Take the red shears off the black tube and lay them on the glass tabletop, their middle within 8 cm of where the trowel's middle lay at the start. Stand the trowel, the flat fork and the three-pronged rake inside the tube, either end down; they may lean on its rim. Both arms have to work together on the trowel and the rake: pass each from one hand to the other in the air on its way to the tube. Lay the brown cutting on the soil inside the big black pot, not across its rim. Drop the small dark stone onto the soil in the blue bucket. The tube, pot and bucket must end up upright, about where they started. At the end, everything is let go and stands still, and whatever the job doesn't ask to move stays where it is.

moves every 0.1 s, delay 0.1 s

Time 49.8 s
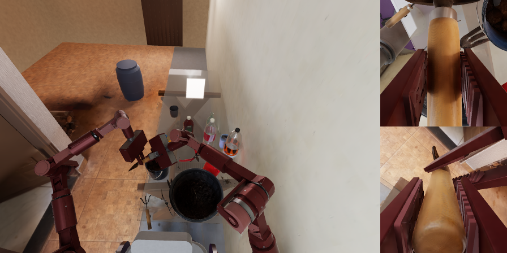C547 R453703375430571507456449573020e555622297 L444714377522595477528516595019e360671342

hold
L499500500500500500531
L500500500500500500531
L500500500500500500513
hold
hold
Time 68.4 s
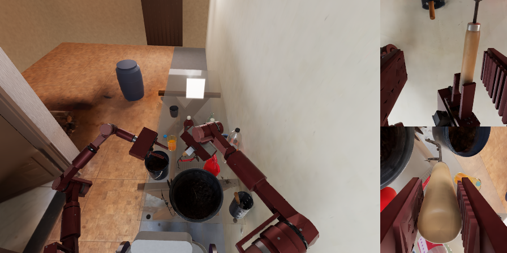C547 R514686377472591529433459562021e563610268 L477697381591531473532485593049e352716344

R628496470485544492490e504496474
R620492458486544494490e504497474
R602491450488542496490e503498476
R581490451490536497490e502499479
R558491459493528499490e501500484
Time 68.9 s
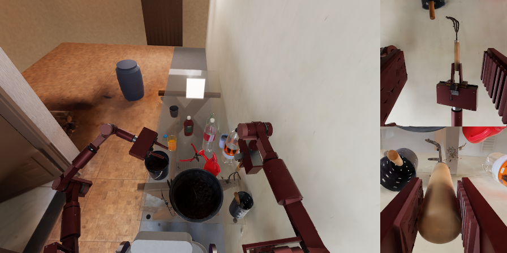C547 R575683355501599514499486599021e565609255 L477697381591531473532485593049e352716344

R533495474496517500490e500500490
R511498490498506500490e500500496
R501500498
hold
hold
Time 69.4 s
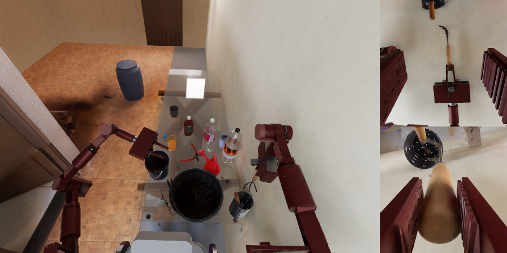C547 R588681346504600507520492598021e565609251 L477697381591531473532485593049e352716344

hold
R500512501e501500500
R499539503e503500502
R498557502501500501490e504500503
R498546499e503500502
R499519498e502500502
R499503499
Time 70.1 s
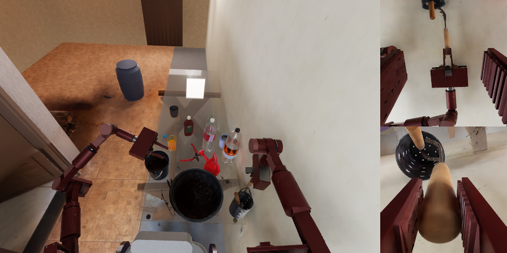C547 R587700346503600508520491598021e566609252 L477697381591531473532485593049e352716344

hold
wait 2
R501513502e503499505
R501540503e505499514
R500556501e506499519
R500546499e505499517
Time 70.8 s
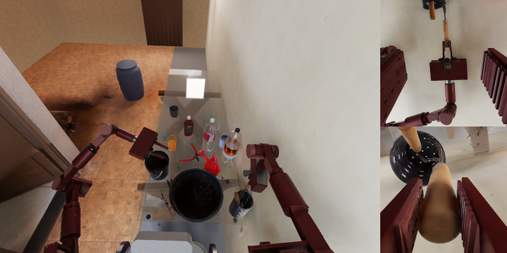C547 R587711347503600509520490597021e567608254 L477697381591531473532485593049e352716344

R500520498e502500508
R500504499
hold
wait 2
R500514502e501500509
R500546503e500501527
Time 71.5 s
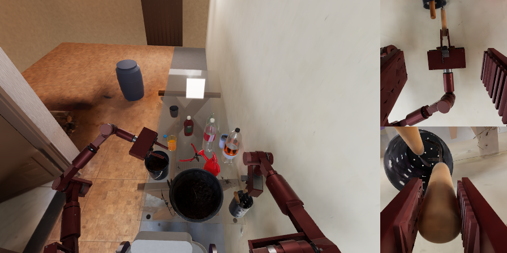C547 R587721347503600509520491598021e569608259 L477697381591531473532485593049e352716344

R500566499e498503538
R500554494e498504532
R500523496e499502515
R500504499
hold
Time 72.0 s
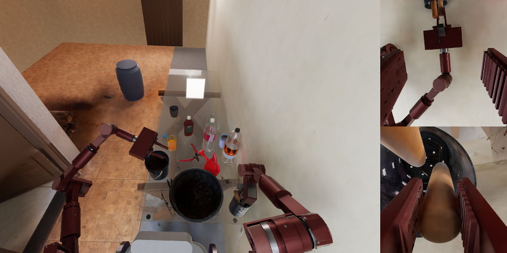C547 R587742346503600508520491598021e569609270 L477697381591531473532485593049e352716344

hold
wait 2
R500500500500500500525
R500500500500500500525
R500500500500500500509
hold
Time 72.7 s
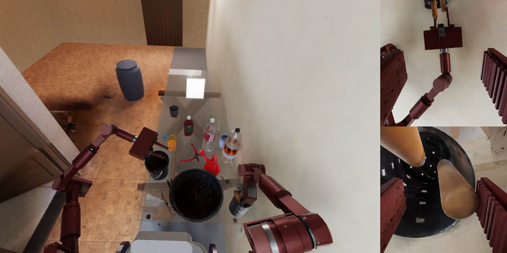C547 R587742346503600508520491598045e569609270 L477697381591531473532485593049e352716344

hold
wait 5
R499487501e502499493
R499458503e503497476
R500437501e503497465
R501446499e502498470
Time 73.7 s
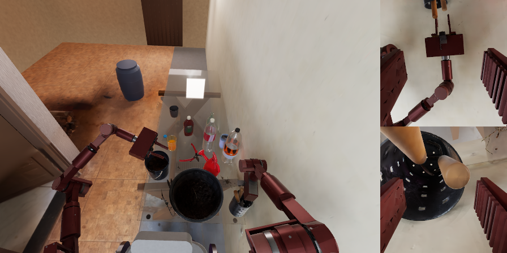C547 R586731347503600508520492598045e569609265 L477697381591531473532485593049e352716344

R501476499e501499488
R500496500
hold
hold
hold
L500500500500500500491
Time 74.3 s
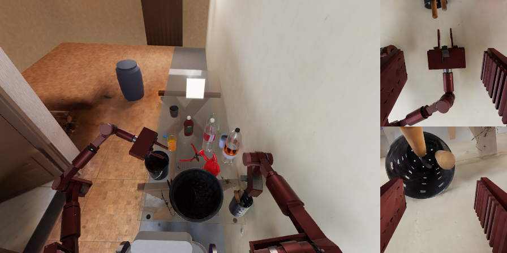C547 R586720347503600509520491598045e569608258 L477697381591531473532485593049e352716344

L500500500500500500491
L500500500500500500492
L500500500500500500494
hold
hold
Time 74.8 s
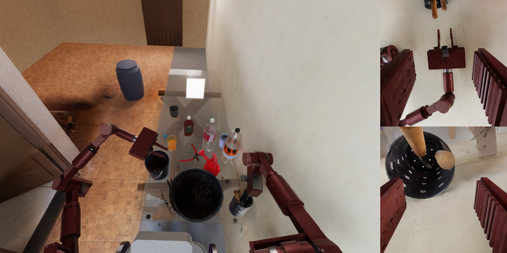C547 R586720347503600509520491598045e569608258 L477697381591531473532485593037e352715344

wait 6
L498513489505502509500e497489500
L488543468516507528500e493467499
L471561463523509540500e490453497
L468547478519506533500e492461496
L484518493508502514500e497482498
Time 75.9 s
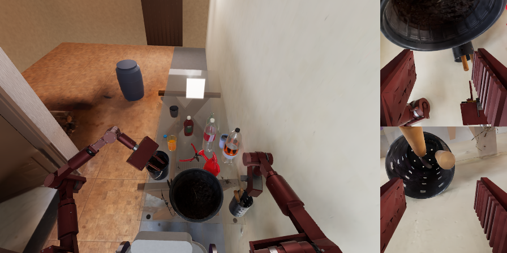C547 R586720347503600509520491598045e569608258 L469715369568569477549480585037e350704343

L497502499
hold
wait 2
L502538497498498505500e500510500
L504619481495496516500e500533499
L501668454492498522500e501550497
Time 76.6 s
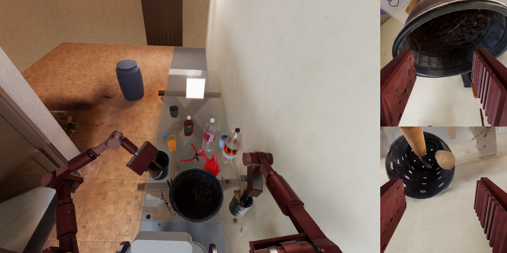C547 R586720347503600509520491598045e569608258 L467732367558579480550485585037e348703342

L498601464494500512500e501532497
L498554472497501506500e499518497
L499531484499500503500e500510498
L499510494
hold
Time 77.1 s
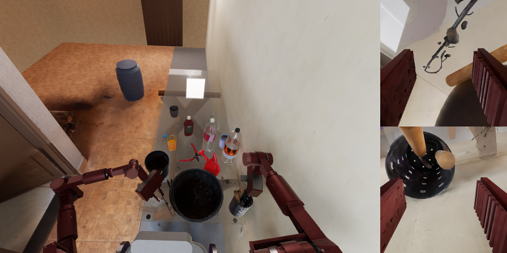C547 R586720347503600509520491598045e569608258 L467775351543586473551501586037e349717342

hold
hold
L505511499501500503500e509500506
L516533497504500509500e528499516
L523547495507501513500e541499521
L519536495506502510500e535500517
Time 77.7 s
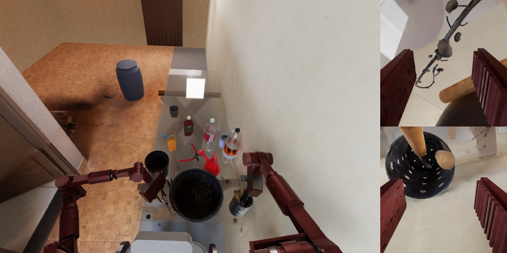C547 R586720347503600509520491598045e569608258 L471783351536591478550501587037e354716344

L509515496503502504500e516500507
L502503498
hold
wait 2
L500500500500500500495
L500500500500500500495
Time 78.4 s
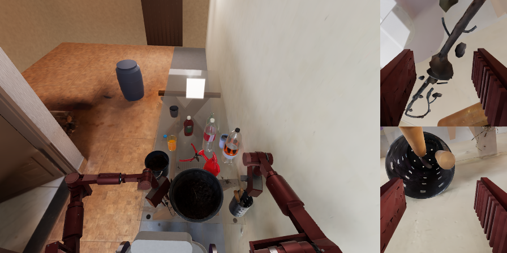C547 R586720347503600509520491598045e569608258 L474790349529594481552501585035e363717348

L500500500500500500491
L500500500500500500491
L500500500500500500491
L500500500500500500491
L500500500500500500491
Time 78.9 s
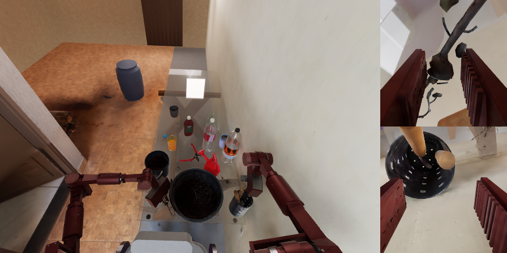C547 R586720347503600509520491598045e569608258 L474790349529594481552501585020e363717348

L500500500500500500491
L500500500500500500493
L500500500500500500493
L500500500500500500495
L500500500500500500495
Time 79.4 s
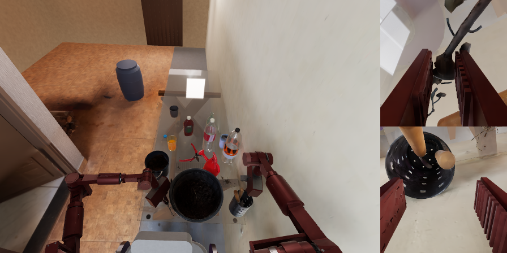C547 R586720347503600509520491598045e569608258 L474790349529594481552501585014e363717348

L500500500500500500506
hold
hold
hold
L495487502500500501500e498492500
L481455503499500504500e492471500
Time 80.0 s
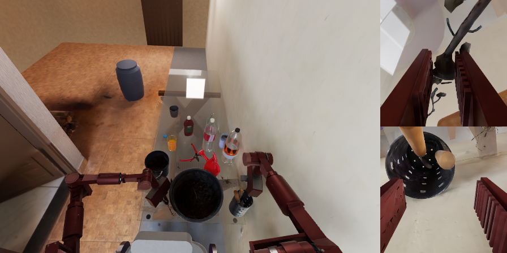C547 R586720347503600509520491598045e569608258 L474789350529594482552501586014e362714348

L467421500499501506500e485451497
L461405492500503506500e481442492
L463411485500505505500e482447489
L475442487500504503500e488465491
L490476494e494486495
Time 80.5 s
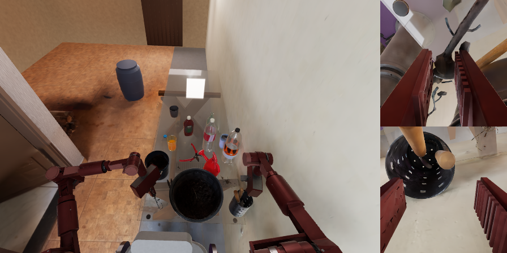C547 R586720347503600509520491598045e569608258 L457750346519596479556507583013e356693345

L498496499
hold
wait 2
L509499502e506498503
L531497506500499498500e524492510
L559494510500499496500e545486517
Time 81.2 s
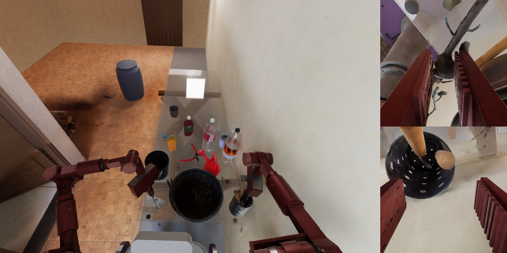C547 R586720347503600509520491598045e569608258 L459746346519596479556507583013e359689346

L580493510500499496500e565482519
L593495506500498496500e577480516
L595498502501498496500e580481509
L586500498501498497500e574484502
L569502495501499498500e560489497
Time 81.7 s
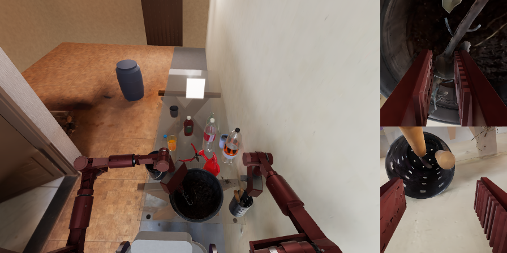C547 R586720347503600509520491598045e569608258 L503744349527594481553502585013e391680352

L542502496501499498500e536494497
L516501496e513498498
L503500499
hold
hold
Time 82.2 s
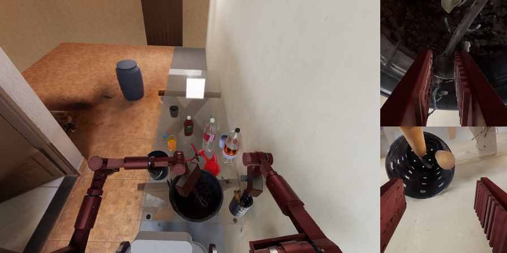C547 R586720347503600509520491598045e569608258 L518745347529594482552501585013e406679351

hold
L501532504e500515504
L500593504e500543509
L498604497e500549509
L498551494e500526504
L500510498
hold
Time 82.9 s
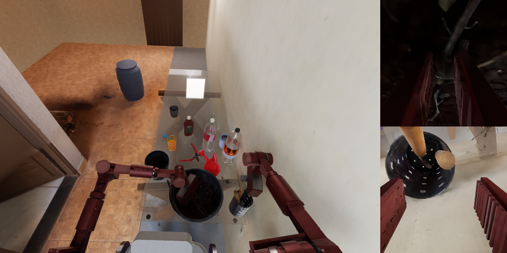C547 R586720347503600509520491598045e569608258 L518776347529594481552501586013e406692354

L500500500500500500506
hold
L500500500501500500538
L500500500500500500538
L500500500500500500517
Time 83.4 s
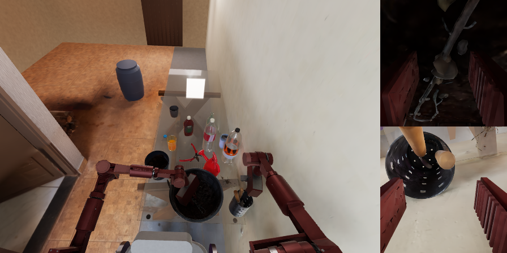C547 R586720347503600509520491598045e569608258 L518776347529594482552501586041e406692354

hold
hold
hold
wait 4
L500470503e500486498
L501414503e499459493
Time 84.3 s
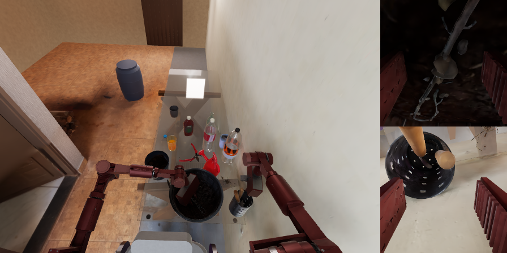C547 R586720347503600509520491598045e569608258 L518774347529594482552501586050e406691353

L500405499e500454491
L500451498e500476494
L500490500
hold
hold
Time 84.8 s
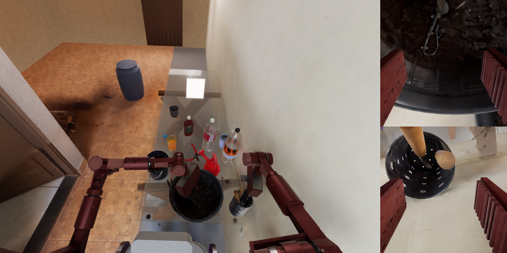C547 R586720347503600509520491598045e569608258 L518746348530594482551500586050e406678351

hold
L500500499500500500540
L500500500500500500540
L500500500500500500518
hold
hold
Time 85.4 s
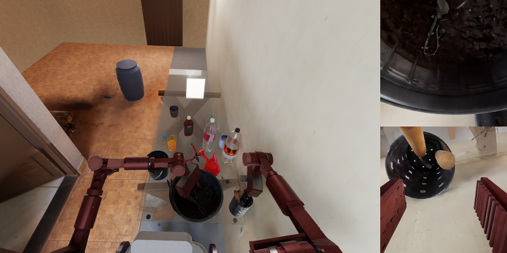C547 R586720347503600509520491598045e569608258 L518746347530594482552500586089e404679351

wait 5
L493499502499500500500e494504501
L473496505496499500500e476512505
L448494509493497501500e454523506
L427494513492496501500e437533504
L414498513492496501500e428539497
L410502511493495502500e428540490
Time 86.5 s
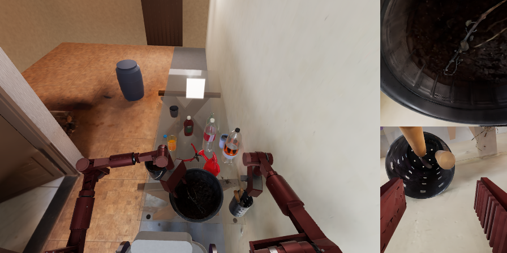C547 R586720347503600509520491598045e569608258 L493744352529592474548510587089e385689353

L413505508495494503500e434537484
L429507504496495502500e447530482
L456505501497497501500e468518487
L483502500e488507495
L497501500
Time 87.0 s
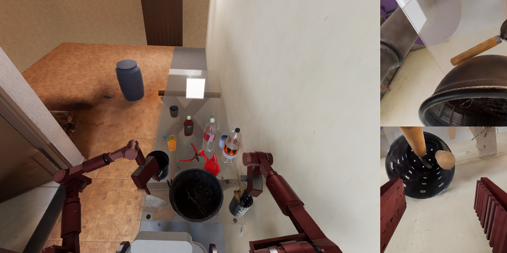C547 R586720347503600509520491598045e569608258 L458747355527591469541518589089e358704347

hold
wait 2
L507507502500501498500e503502501
L523524509500505494500e510509504
L539544515501508490500e518518507
L547559517502509488500e522524507
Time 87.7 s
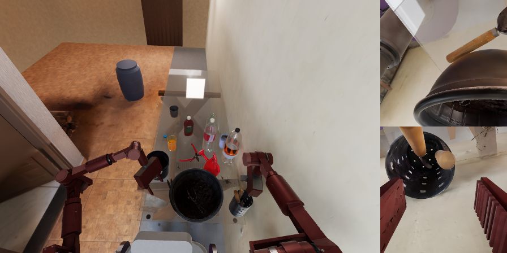C547 R586720347503600509520491598045e569608258 L465753358532589468548515587089e360707348

L547565516504510488500e524526506
L538557513505508490500e521523504
L523537507503505494500e513515502
L509515502e506506501
L501502500
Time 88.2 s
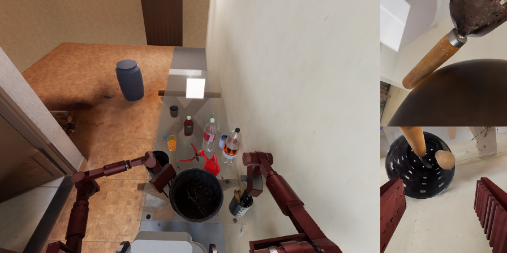C547 R586720347503600509520491598045e569608258 L484780364542585467560501580089e370717350

hold
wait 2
L506510496e504502501
L517529489500498500500e510505502
L518531488e511506502
L508516493e506503501
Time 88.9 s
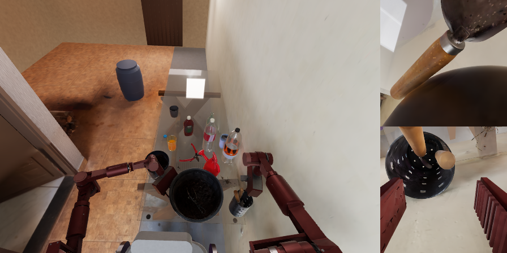C547 R586720347503600509520491598045e569608258 L488787361543584468559500581089e372718350

L502503498
hold
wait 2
L496500496
L492500491
L491501490
